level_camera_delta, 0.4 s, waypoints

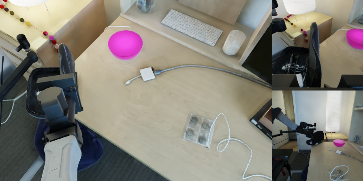R -219 640 345, -19 42 89, 98 3 19, 23. Camera 774, 0 87 50, 100 0 0

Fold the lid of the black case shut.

R482500494506499467477
